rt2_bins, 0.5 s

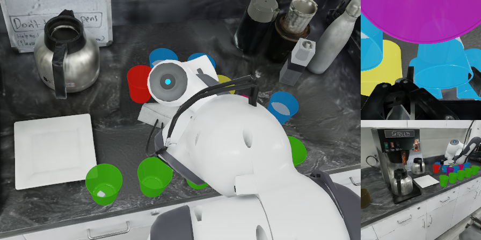R 731 -105 77, 51 -33 -79, 54 84 0, 74. Camera 178 164 854, 49 -26 -83, -24 -96 15

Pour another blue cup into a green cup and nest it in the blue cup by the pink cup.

0 122 127 183 129 130 129 155
